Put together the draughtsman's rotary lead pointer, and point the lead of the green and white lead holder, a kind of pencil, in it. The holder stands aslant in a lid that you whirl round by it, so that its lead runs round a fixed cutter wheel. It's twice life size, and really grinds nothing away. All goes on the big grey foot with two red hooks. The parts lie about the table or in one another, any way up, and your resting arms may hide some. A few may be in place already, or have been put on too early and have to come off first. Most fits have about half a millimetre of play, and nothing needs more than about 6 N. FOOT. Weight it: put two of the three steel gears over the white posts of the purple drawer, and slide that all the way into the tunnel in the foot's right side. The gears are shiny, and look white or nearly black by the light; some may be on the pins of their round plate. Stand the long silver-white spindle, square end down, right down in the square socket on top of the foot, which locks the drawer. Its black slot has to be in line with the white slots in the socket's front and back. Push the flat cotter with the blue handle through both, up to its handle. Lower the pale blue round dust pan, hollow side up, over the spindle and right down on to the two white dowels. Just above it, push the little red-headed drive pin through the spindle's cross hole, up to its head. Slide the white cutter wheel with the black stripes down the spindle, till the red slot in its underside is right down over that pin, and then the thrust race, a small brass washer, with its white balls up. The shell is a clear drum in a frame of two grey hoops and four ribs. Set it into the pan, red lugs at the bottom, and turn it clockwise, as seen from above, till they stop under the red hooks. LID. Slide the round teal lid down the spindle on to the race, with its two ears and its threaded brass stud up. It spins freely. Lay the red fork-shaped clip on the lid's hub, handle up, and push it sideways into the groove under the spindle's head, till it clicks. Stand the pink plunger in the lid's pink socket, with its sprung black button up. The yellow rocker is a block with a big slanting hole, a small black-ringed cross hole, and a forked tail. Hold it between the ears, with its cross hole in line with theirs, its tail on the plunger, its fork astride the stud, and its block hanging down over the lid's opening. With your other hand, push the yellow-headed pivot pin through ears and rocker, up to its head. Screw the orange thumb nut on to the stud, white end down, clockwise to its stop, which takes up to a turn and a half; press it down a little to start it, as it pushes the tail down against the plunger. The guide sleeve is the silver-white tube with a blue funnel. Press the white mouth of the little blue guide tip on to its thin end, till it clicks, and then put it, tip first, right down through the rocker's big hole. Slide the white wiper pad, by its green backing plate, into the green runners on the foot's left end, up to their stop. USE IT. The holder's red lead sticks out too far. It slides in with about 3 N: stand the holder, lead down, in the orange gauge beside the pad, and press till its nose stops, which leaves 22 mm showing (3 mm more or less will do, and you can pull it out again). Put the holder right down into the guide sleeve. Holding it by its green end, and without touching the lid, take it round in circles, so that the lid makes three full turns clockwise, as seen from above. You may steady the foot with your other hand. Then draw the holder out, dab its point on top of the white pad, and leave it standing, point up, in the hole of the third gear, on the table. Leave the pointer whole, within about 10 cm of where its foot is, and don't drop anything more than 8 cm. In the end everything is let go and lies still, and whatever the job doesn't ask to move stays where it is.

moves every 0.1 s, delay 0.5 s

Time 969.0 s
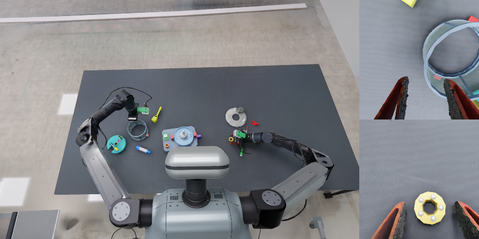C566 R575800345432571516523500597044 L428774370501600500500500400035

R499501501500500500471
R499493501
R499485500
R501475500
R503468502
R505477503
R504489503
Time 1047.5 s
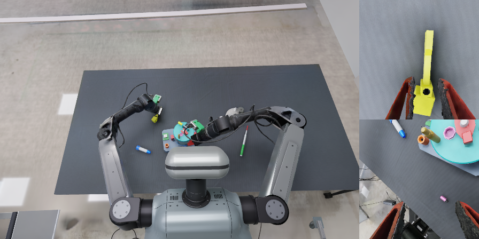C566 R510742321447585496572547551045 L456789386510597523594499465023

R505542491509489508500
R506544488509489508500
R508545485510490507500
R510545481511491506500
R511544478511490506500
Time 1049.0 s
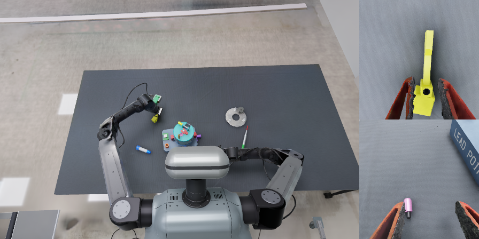C566 R516788307421562498506511599045 L456789386510597523594499465023

R502503498
hold
hold
hold
hold
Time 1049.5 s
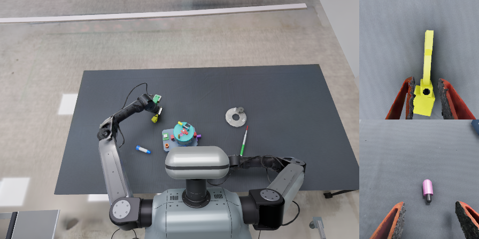C566 R519796298420560498498500600045 L456789386510597523594499465023

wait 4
R495503501501498500480
R490506502501495500480
R485507502499494500489
R486503501499496500500
R486502501
R487504500
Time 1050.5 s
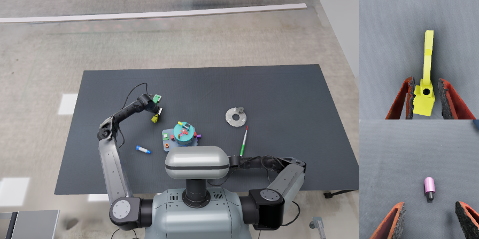C566 R519796298420560498498501600045 L456789386510597523594499465023

R488505499
R491502498
R495501498
R498501499499500500474
R499501499499500500474
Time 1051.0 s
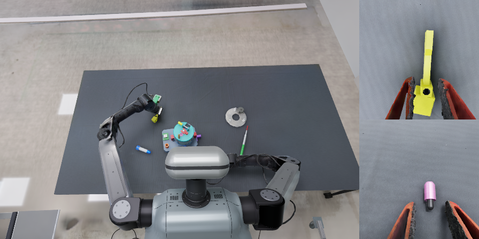C566 R516800299421561494492500600026 L456789386510597523594499465023

R499501499500500500488
R499501499500500500489
R499501499499500500489
R500501499499500500489
R500493500
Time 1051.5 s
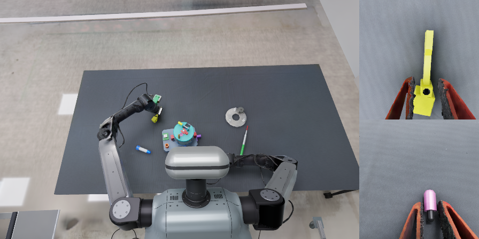C566 R513801299421560494492499600012 L456789386510597523594499465023

R501485500
R501476501
R500467503
R501477504
R501489504
R501496503
R500496501
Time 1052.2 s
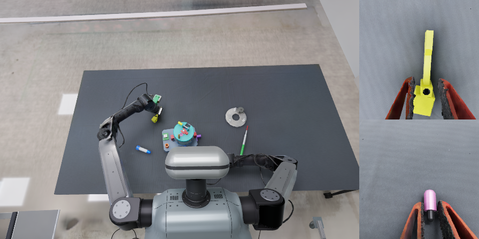C566 R513799298421561493492502600011 L456789386510597523594499465023

R500497501
R500497501
hold
hold
hold
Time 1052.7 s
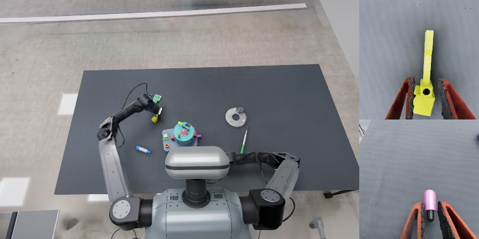C566 R513792298421561493492501600011 L456789386510597523594499465023

hold
R499499501
R498496505497502499490
R497491511493504498490
R495486517491506498490
R492480523489508497490
R491475525486509496490
R490469528485509495490
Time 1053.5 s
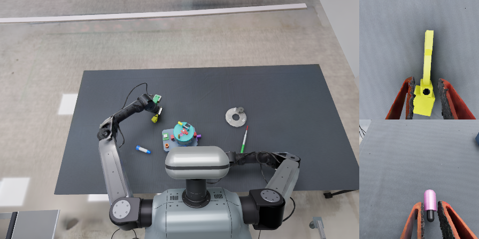C566 R513791299421561494493501600011 L456789386510597523594499465023

R490465529485510494490
R489460529484511494490
R489456526484512493490
R490453524484513491490
R491451520485512491490
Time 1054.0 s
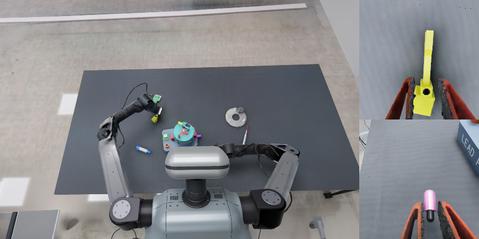C566 R511783306424564490508526596011 L456789386510597523594499465023

R492451516485512490490
R494451512486513490490
R494453508488512490490
R496456505490511490490
R496460502491510490490
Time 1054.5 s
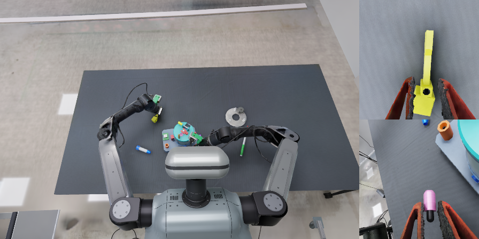C566 R508764316431570484536553576011 L456789386510597523594499465023

R497465500493509492490
R498472500494508493490
R499479499496505495490
R498487500498503497490
R498494500
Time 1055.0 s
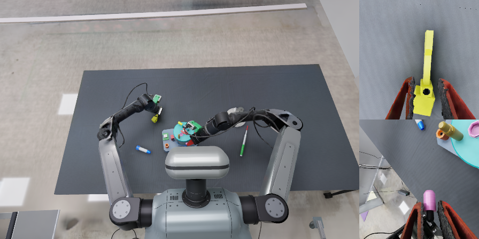C566 R506743319440577479563561548011 L456789386510597523594499465023

hold
hold
hold
hold
R499502502498502498490
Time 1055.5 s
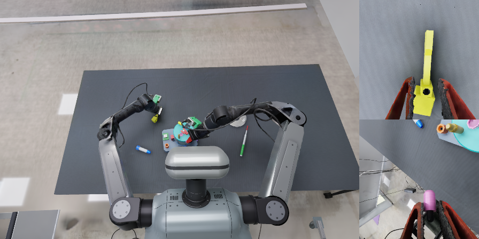C566 R506733319445581478573559535011 L456789386510597523594499465023

R498505509493508496490
R495508517487514492490
R492512523482520489490
R489515525477525487490
R488517523474527485490
R487517521473527484490
R486516516474525485490
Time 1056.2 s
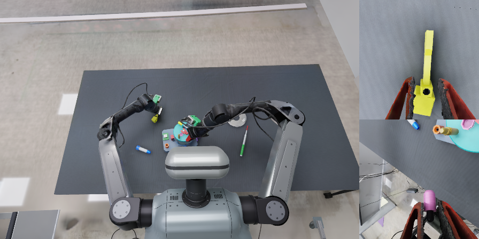C566 R506733322447582478578557525011 L456789386510597523594499465023

R486515512476523486490
R488513508478519488490
R490509504483514491490
R492506501490508494490
R495504499496502498490
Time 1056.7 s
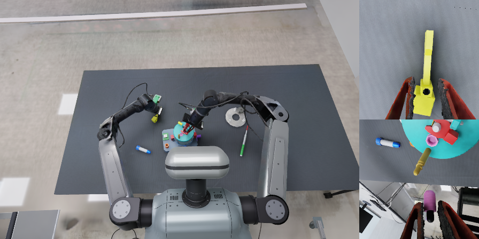C566 R502739335456583466588531463011 L456789386510597523594499465023

R498502499
hold
hold
hold
R500506499
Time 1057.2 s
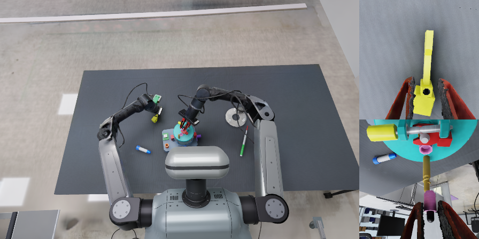C566 R498743339460579454576501435011 L456789386510597523594499465023

R499510500
R499512500
R499512500
R500508500
R499507500
R499508500
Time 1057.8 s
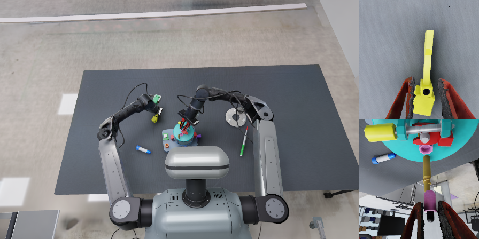C566 R498744338460579453576500435011 L456789386510597523594499465023

R499508500
R499508500
R499507500
R499507500
R499506500
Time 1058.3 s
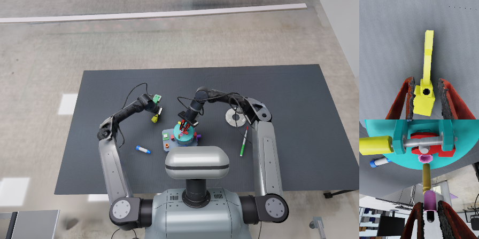C566 R498748338460579453576500435011 L456789386510597523594499465023

R500506501
R500505501
R499504500
R499504500
R499504500
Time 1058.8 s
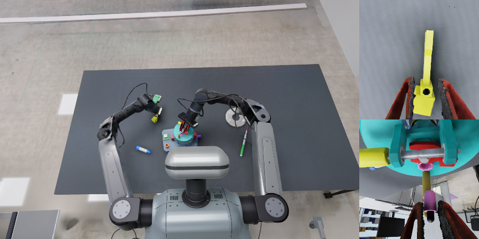C566 R498751338460579453576500435011 L456789386510597523594499465023

R499504500
R499504501
R499503501
R499504501
R499504500
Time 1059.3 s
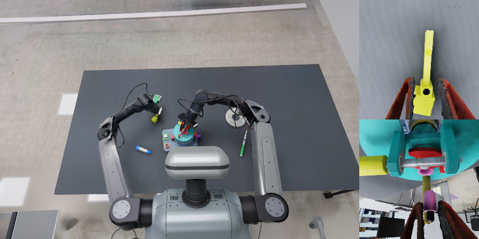C566 R498753338460579453576500435011 L456789386510597523594499465023

R499504500
R500504500
R500504500
R499503500
R499502501
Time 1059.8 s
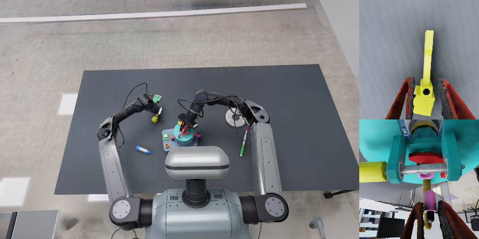C566 R498755338460579453576500435011 L456789386510597523594499465023

hold
hold
hold
hold
R499502500
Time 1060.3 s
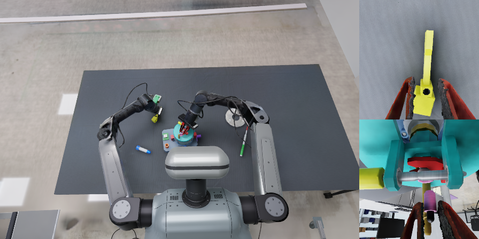C566 R498756338460579453576500435011 L456789386510597523594499465023

R500503501
R499503500
R499503500
R499503500
R499503501500501500490
R499503501
R500503501
R499503500
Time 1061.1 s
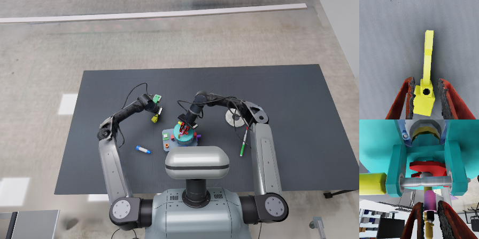C566 R497757338460579453576500435011 L456789386510597523594499465023

R499502500499501500490
hold
hold
hold
hold
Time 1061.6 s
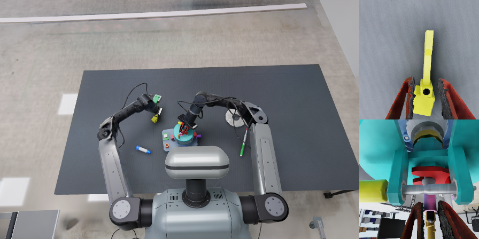C566 R497758338460579453576500435011 L456789386510597523594499465023

R500501500
R500502500
R500503499
R500503499501500499490
R500503499
R500502499
R500502499
R500503499
R500503499
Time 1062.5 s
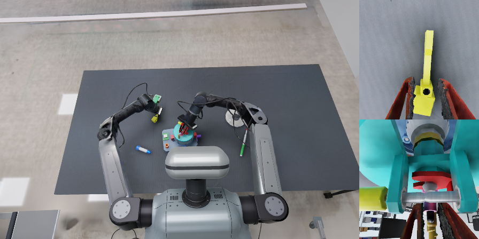C566 R497759339459579453575500434011 L456789386510597523594499465023

R500504500
R500504500
R500503499
R500502499
hold
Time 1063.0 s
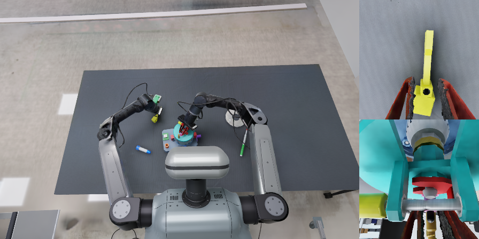C566 R497760339459579454575500434011 L456789386510597523594499465023

hold
hold
hold
R500501500
R500502500
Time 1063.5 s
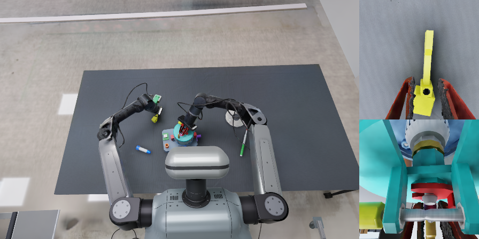C566 R497762338460579454575500434011 L456789386510597523594499465023

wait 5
R500501500
R500501500500500500514
R500500500500500500508
R500500499500500500505
hold
hold
hold
R504488504
R508476508
R508462511500501500524
R508452513501501500524
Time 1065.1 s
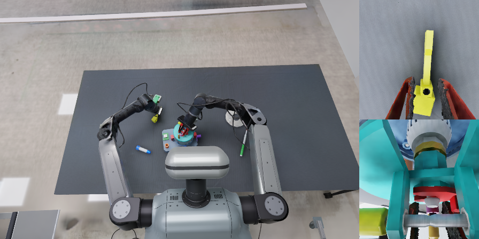C566 R496762338459579454575500434019 L456789386510597523594499465023

R505467510502501500514
R502484507
R501495503
R500497501
R500497502
R500497502
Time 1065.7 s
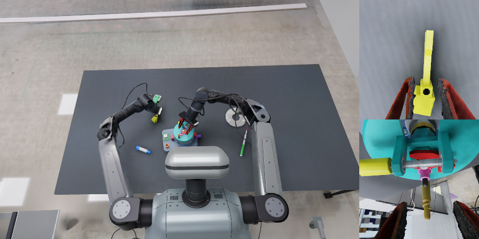C566 R499750340461579453576499435042 L456789386510597523594499465023

R500498501
hold
R500499501500500501500
R500499502500499503500
R500500504501497504500
R500501506502496506500
R500501508503495508500
R500502510503495510500
R501503512504494511500
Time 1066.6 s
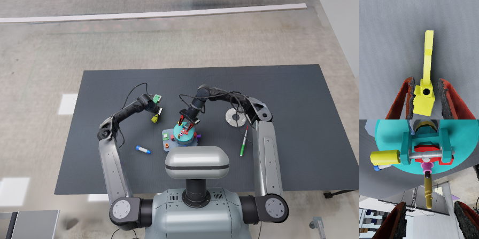C566 R499748341460579454575500434043 L456789386510597523594499465023

R501503513505494511500
R502503514506494512500
R502503516507494513500
R503504518507494514500
R504505518508494514500
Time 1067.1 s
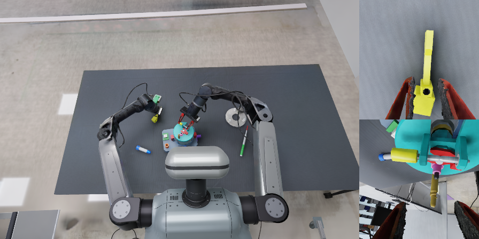C566 R499747345453575454581515443043 L456789386510597523594499465023

R505506518509495513500
R506505519510496513500
R507505519511496513500
R507506519511496512500
R508506519510497511500
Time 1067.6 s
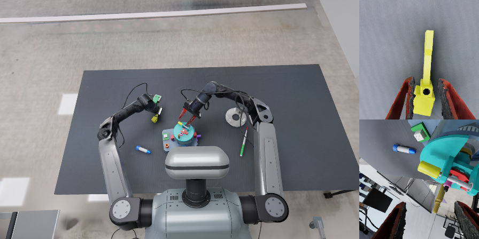C566 R499748352443569456581539457043 L456789386510597523594499465023

R507506517510498510500
R507506516510498508500
R507505514509498507500
R506504513508499506500
R505504510506500505500
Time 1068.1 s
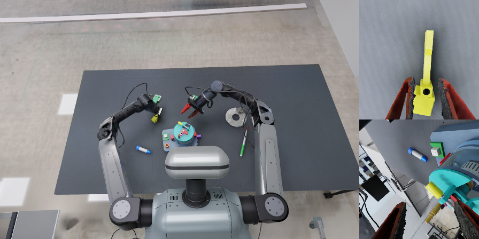C566 R502749362430561462571567478043 L456789386510597523594499465023

R505504507505500503500
R504503504503500502500
R502502502
hold
hold
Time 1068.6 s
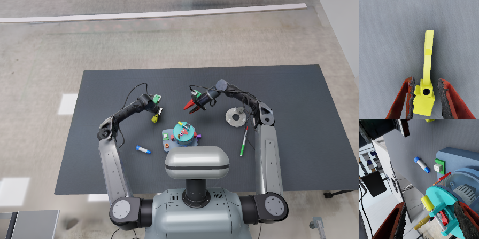C566 R504751370423556469561579493043 L456789386510597523594499465023

hold
hold
hold
hold
hold
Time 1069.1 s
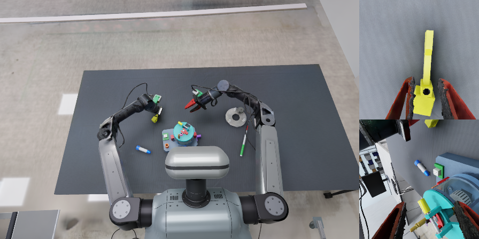C566 R505751371422555471559581496043 L456789386510597523594499465023

hold
L502506500
L504511499500501500500
L503516499500502500500
L505512499
L503511501
L502513503
L502516502
L503511500
L503509502
L502510504
L502508502
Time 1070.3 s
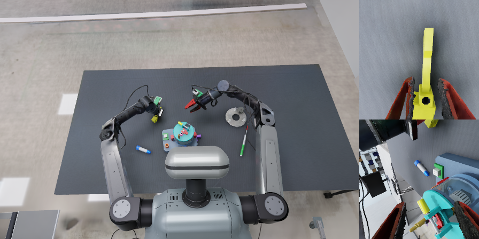C566 R505752371422555471559581496043 L457793386510597522593498464023

L503505500
L502501501
L501500501501500500476
L500500501501500500476
L500501500500501500490
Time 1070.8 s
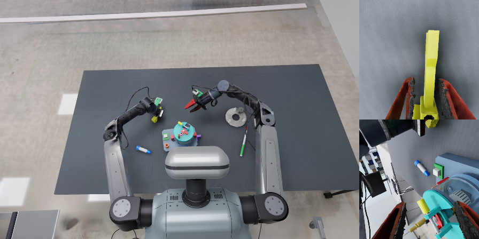C566 R505752371422555471559581496043 L457799387510597522593499464023

L501501500500500500493
L501500500500500500493
L501500499500500500493
L501493499
L500485500
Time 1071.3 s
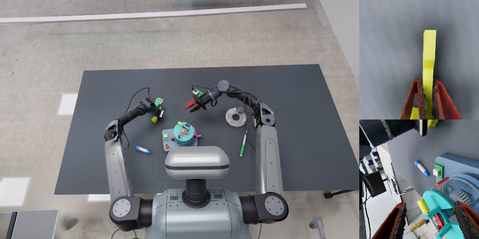C566 R505752371422555471559581496043 L457800387510597523593499463008

L499476500
L497467502
L496478502
L496492501
L498500499
L498500498
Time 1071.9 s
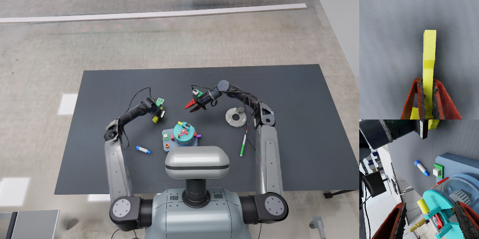C566 R505752371422555471559581496043 L459798386511597522593498462008

L498500499
L498500499
hold
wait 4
L501499500500499499493
L504497499499496497493
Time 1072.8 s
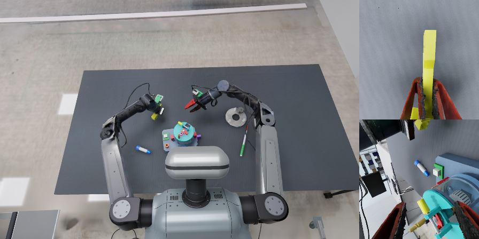C566 R505752371422555471559581496043 L458790388510597523593499462008

L508495498498492495493
L512493497497489493493
L516490497497486492493
L519486497496482490493
L521484496495481489493
L521484495494480488493
L522483494492478488493
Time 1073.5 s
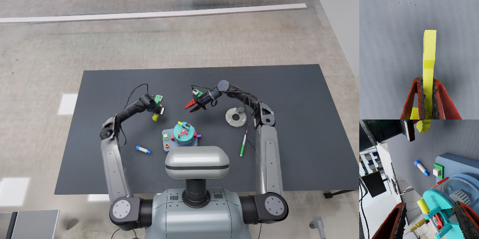C566 R505752371422555471559581496043 L460790386513597521596493471008

L522482493491477488493
L523481494491478489493
L523481493490479489493
L521481493490480490493
L520482493490481491493
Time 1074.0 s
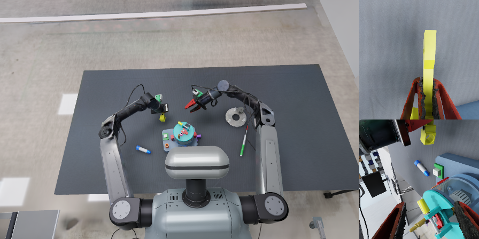C566 R505752371422555471559581496043 L470784383524596517596474509008

L519483494491483492493
L516485495492486493493
L514487495493489494493
L511490497495491495493
L507493499498495497493
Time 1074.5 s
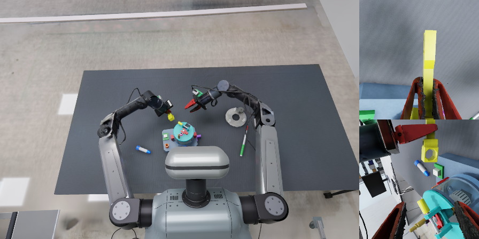C566 R505752371422555471559581496043 L480776379536593512577463552008

L503496500
L501497502
L501498502
L501497502
L501497502
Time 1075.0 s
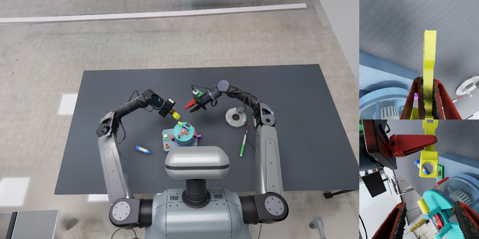C566 R505752371422555471559581496043 L486770376543590508559465573008

L501498502
hold
hold
hold
R490507497
R472519490500499499500
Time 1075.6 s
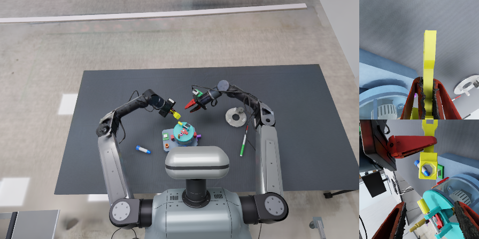C566 R505752371422555471559581496043 L486770376544590509558464573008

R466523485
R475515486
R489505493
R498501499
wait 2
R498502500
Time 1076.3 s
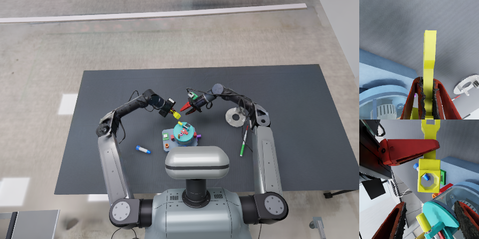C566 R498757369422555471559581496043 L486770376544589509558464573008

R495504500499501500500
R493505500
R492505500498501499500
R493506499
R493505498
R494505498499500500500
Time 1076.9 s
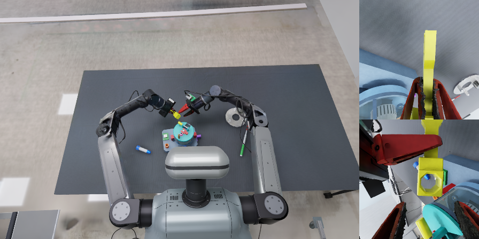C566 R496758368422555470559581496043 L486770376544589509558464573008

R494505498498500499500
R496504498
R495503498
R496503498
R496503497
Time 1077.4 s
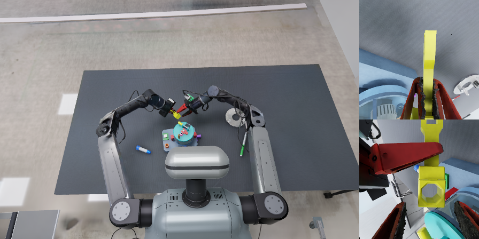C566 R494760369422555471559580493043 L486770376544589509558464573008

R496503497
R496503497
R496503498
R496502498
R497502498
